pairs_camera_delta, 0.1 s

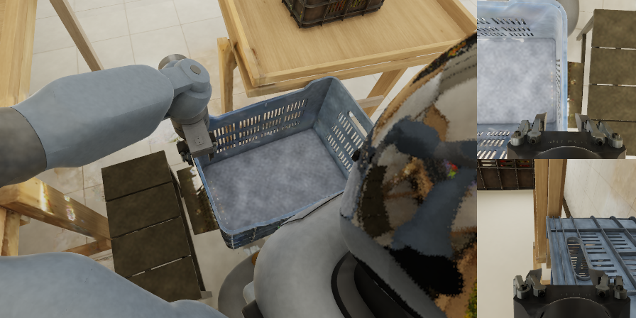R 481 -91 873, -81 -44 38, 10 54 84, 72. L -100 7 730, -2 42 91, -94 31 -16, 44. Camera 1042, 0 -44 -90

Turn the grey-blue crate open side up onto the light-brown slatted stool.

R: position x=+3 y=+0 z=+2 rotation rx=+0.0 ry=+0.6 rz=-0.1 grip=+1 | L: position x=-2 y=+1 z=+1 rotation rx=-0.1 ry=-0.2 rz=-0.1 grip=+1
